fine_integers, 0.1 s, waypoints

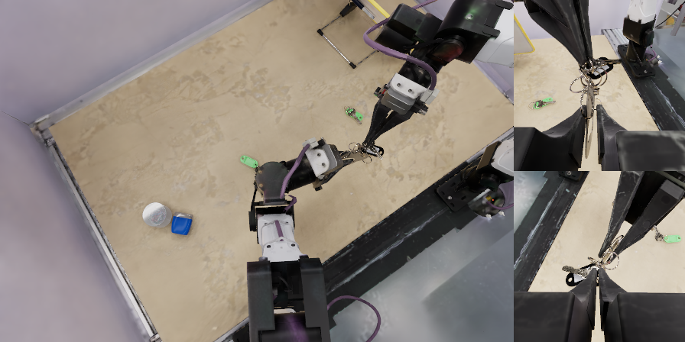R 213 -50 223, -34 83 -45, 92 38 -1, 2. L 212 -10 171, -21 -98 4, -98 22 3, 12. Camera 159 252 809, 20 -14 -97, -55 -83 0
21302,-4979,22282,-11782,-17545,-7228,233,21217,-1010,17135,10407,-12569,10409,1228

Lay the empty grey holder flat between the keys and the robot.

21258,-4983,22295,-11816,-17547,-7182,0,21208,-998,17095,10402,-12484,10483,0
